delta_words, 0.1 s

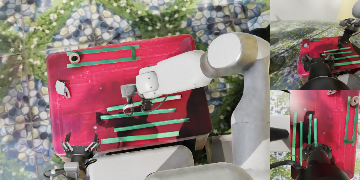R 33 1338 273, -5 100 -2, -19 1 98, 13. L -186 1252 149, 2 60 80, 100 -2 -1, 88. Camera 1357, 0 97 23, 100 0 0

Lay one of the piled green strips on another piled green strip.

R down 2 away 2 ccw 1 open 14
